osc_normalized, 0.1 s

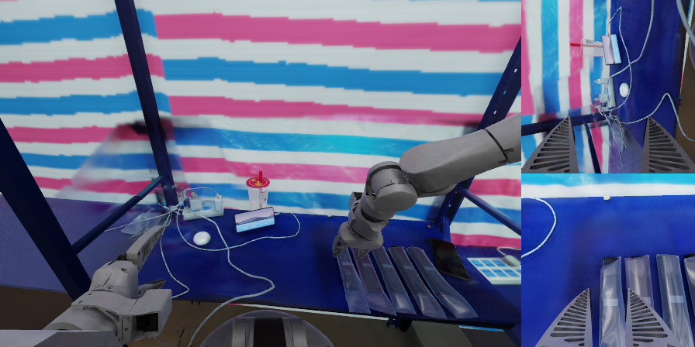R 230 -244 41, 34 -4 -94, -13 -99 0, 59. L 108 260 173, 93 0 -38, -38 3 -93, 119. Base. Camera -241 25 565, 89 0 -45, 0 -100 0

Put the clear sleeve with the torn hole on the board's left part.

[0.000, -0.003, -0.024, 0.000, 0.000, 0.000, 0.00, 0.000, 0.000, 0.000, 0.000, 0.000, 0.000, -0.99, 0.000, 0.000, 0.000]
